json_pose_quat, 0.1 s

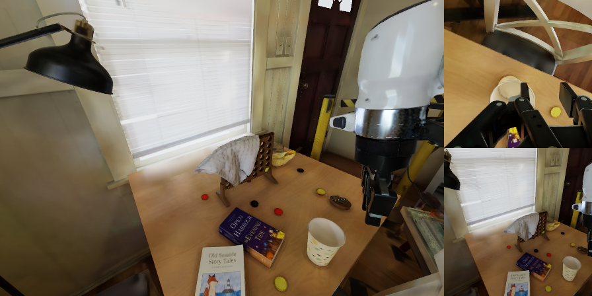R 318 86 237, -15 10 -98, 7 99 9, 39. Camera 469 432 532, 42 -78 -47, -89 -44 -5
{"arm": {"position": [0.318, 0.086, 0.237], "rotation": [0.078, -0.033, -0.995, -0.048], "gripper": 0.039}}

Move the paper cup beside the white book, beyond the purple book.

{"arm": {"position": [0.329, 0.055, 0.216], "rotation": [0.059, -0.085, -0.994, -0.047], "gripper": 0.040}}
